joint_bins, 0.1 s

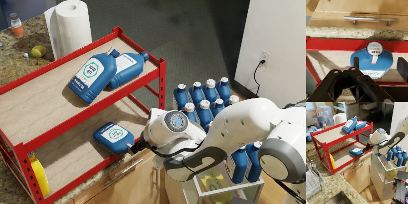R joints -10 1 -13 -143 -22 175 25, 557 -207 155, 47 -24 -85, 46 89 0, 63. Camera 198 617 1315, 24 -65 -72, -94 -35 0

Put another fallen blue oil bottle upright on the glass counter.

128 128 128 128 128 128 128 182
